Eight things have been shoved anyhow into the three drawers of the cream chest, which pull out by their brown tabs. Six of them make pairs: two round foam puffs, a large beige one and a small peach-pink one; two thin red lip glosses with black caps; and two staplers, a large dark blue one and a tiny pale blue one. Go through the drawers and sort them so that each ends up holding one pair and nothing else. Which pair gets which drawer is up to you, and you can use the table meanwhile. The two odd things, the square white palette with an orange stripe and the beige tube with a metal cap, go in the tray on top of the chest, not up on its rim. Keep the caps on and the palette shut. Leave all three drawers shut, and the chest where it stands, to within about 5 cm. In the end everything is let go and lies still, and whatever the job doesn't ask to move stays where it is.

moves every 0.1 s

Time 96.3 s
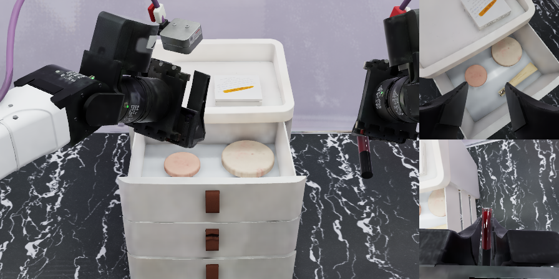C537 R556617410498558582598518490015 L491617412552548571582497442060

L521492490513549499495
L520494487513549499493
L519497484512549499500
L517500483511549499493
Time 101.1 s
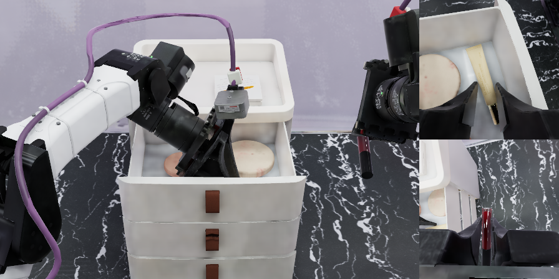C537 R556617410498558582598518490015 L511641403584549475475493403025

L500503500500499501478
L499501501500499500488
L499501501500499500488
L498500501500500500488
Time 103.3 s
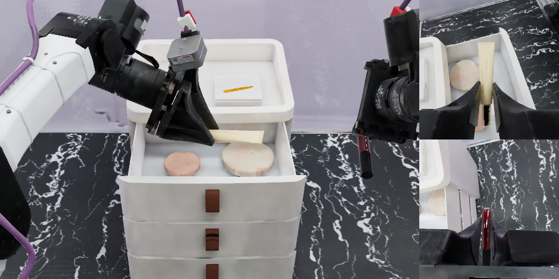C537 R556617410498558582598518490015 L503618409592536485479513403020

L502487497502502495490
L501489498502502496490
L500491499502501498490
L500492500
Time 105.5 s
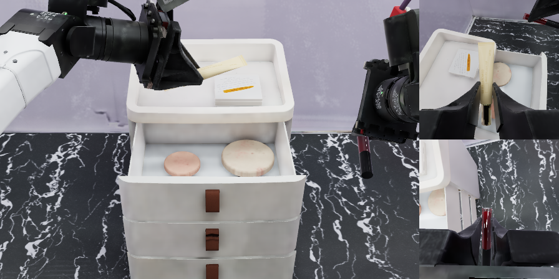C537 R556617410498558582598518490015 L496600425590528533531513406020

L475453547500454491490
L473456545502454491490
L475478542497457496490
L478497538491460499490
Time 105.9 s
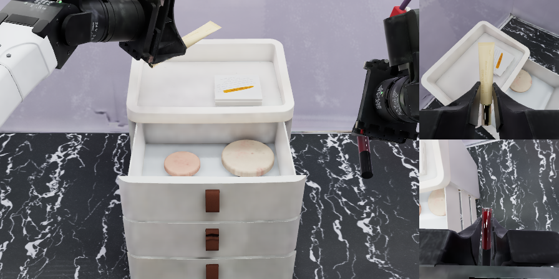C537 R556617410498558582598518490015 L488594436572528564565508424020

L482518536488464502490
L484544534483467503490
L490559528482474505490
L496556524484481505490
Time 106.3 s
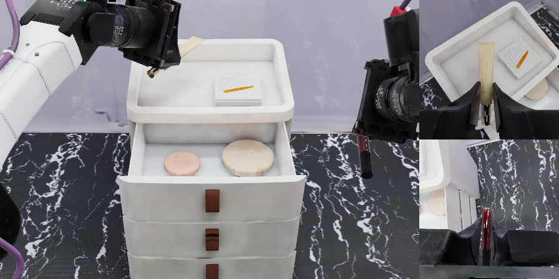C537 R556617410498558582598518490015 L485608445551544573581501442020

L503539521491489503490
L507523519496493501490
L508512517501495499490
L509506516504496498490
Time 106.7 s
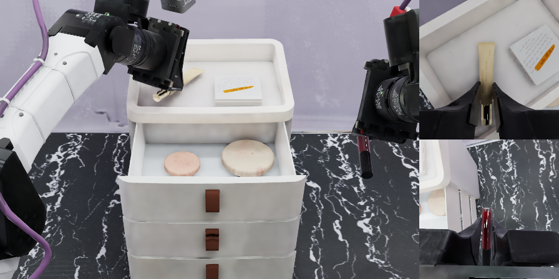C537 R556617410498558582598518490015 L486621449546554570584499446020

L507500511504497498490
L507496509505497498490
L506495508504497498490
L506495508504497498490
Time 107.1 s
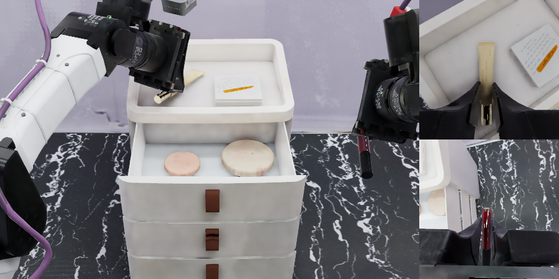C537 R556617410498558582598518490015 L486622449546554571584499446020

L506495508504497498516
L506495508504497498516
L506495508504497498514
L505495508504497499500
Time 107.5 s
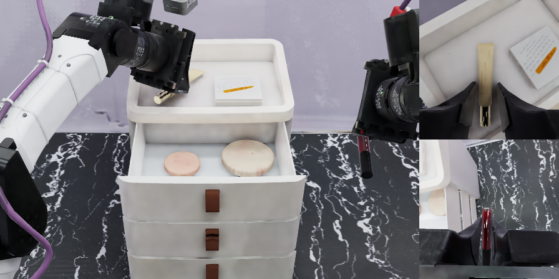C537 R556617410498558582598518490015 L487621450545553571585499447035

L503496507503498499500
L501496505503498499500
L499495503
L499495501
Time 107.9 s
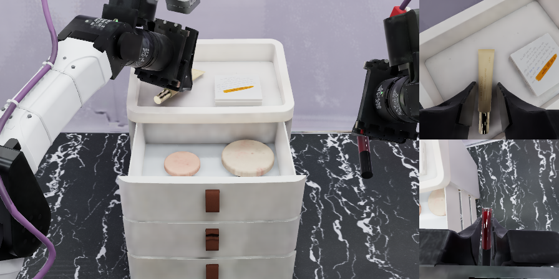C537 R556617410498558582598518490015 L488621451544551574586500448035

L499498499
L499499498
L499500498
L499499497
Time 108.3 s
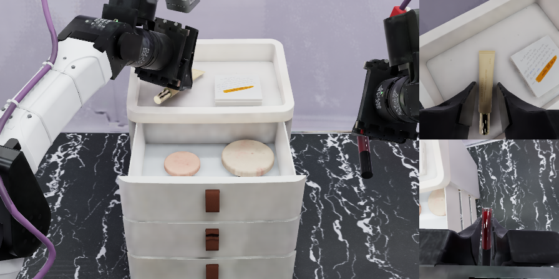C537 R556617410498558582598518490015 L488621452544550574586500449035

L499499498
L499499498
L499497498
L499497498
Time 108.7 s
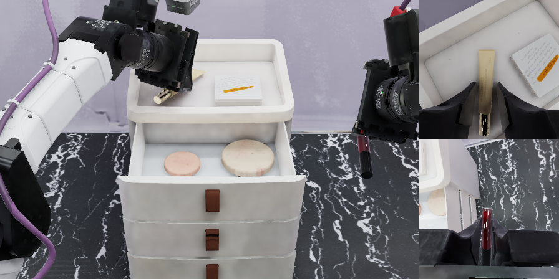C537 R556617410498558582598518490015 L488622452544551574586500449035

L499496498
L499496498
L499496498
L499496498
L496481497503500499500
L492467497507499497500
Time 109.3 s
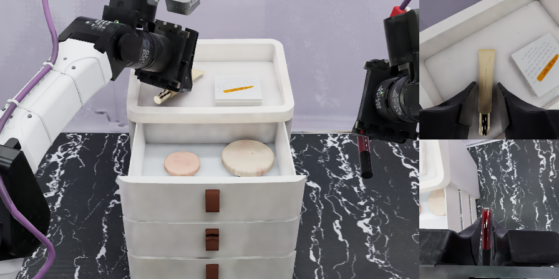C537 R556617410498558582598518490015 L487621451544551574586500449035

L493455483511499495500
L493446469515498494500
L496459446513498494491
L501468434512497495491
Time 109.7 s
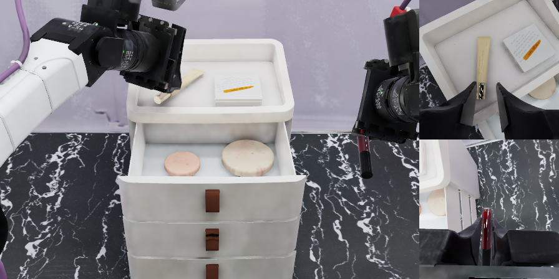C537 R556617410498558582598518490015 L483613438544546577586501449030

L507483426508497496486
L508494426505497497492
L505501429503495497487
L502506430502494498492
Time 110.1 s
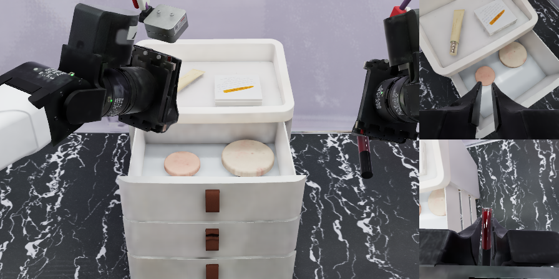C537 R556617410498558582598518490015 L485611409546543578585502448015

L504504431504493497490
L506500432505494496495
L512511445507495493490
L516524458508496491495
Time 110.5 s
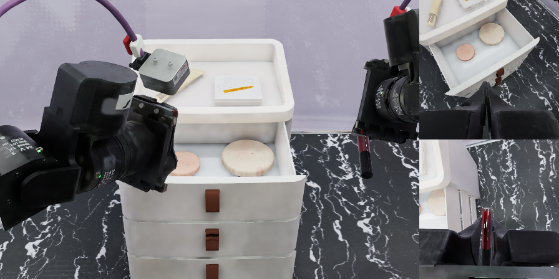C537 R556617410498558582598518490015 L488613384549537579584501446001

L517543483506497492500
L519551501505498494500
L514543520503498496500
L511534528502498498500
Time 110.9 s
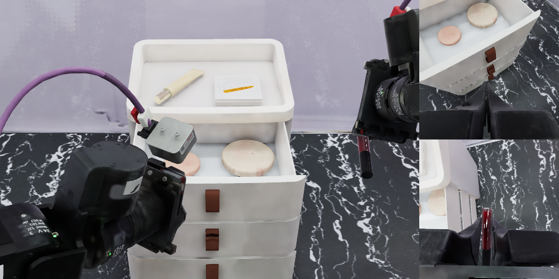C537 R556617410498558582598518490015 L491629380551535579584501446000

L508519533
L505511534501499500500
L505506531
L507503530501502501500
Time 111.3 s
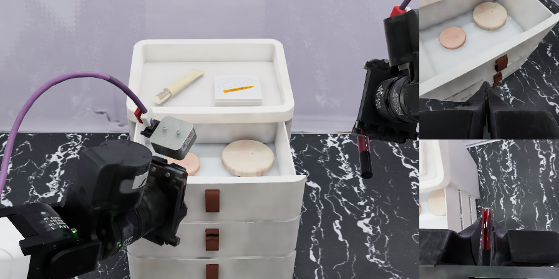C537 R556617410498558582598518490015 L490634387549535580586500448000

L510497541501503500500
L511491553503504499500
L510489566503503499500
L508491573503503499500
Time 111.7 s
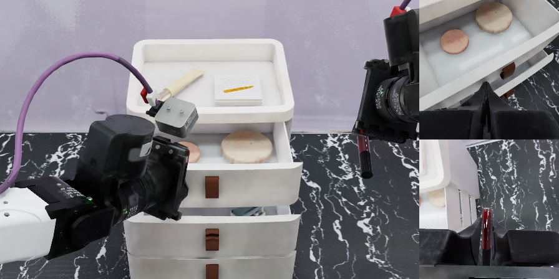C537 R556617410498558582598518490015 L490635401548537579585499448000

L507492573503502500500
L506494571503502500500
L505495557504502500500
L504497546503501500500
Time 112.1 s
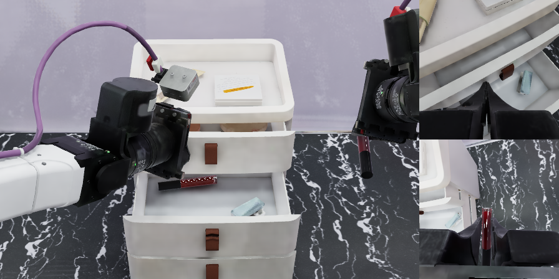C537 R556617410498558582598518490015 L490635419548537580586499449000

L503498537503501500500
L504499536
L502500529
L501502522
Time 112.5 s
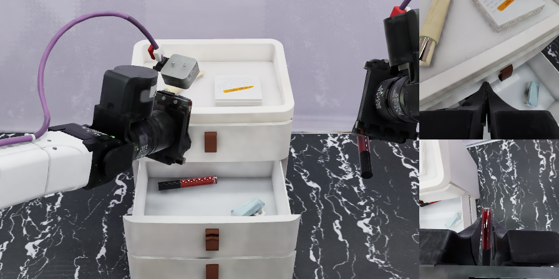C537 R556617410498558582598518490015 L491634426548536580586499449000

L502502515
L503501513
L502498496501499502500
L501496480499498503500
L503486466500499502500
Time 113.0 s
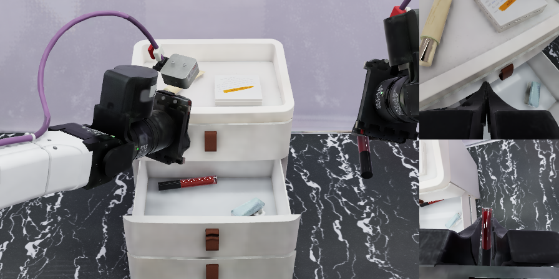C537 R556617410498558582598518490015 L491634425548536580586500449000

L504477454501501501500
L503480464
L499491480
L496508494497497501500
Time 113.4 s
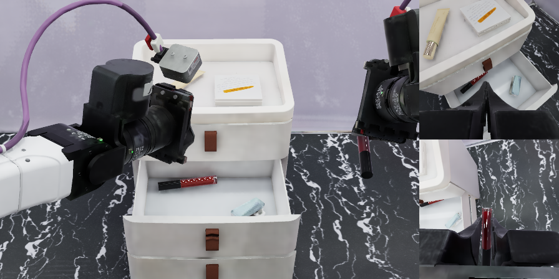C537 R556617410498558582598518490015 L492623415551530581584501446000

L496520498495497503500
L497521498495498503500
L498518498495498502500
L499516498496498502500
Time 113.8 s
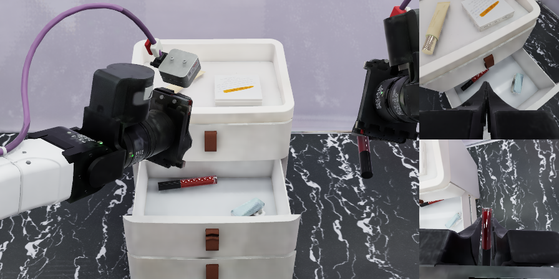C537 R556617410498558582598518490015 L491625415549532581585501448000

L500512499497499502500
L501509499
L502506500
L502504500
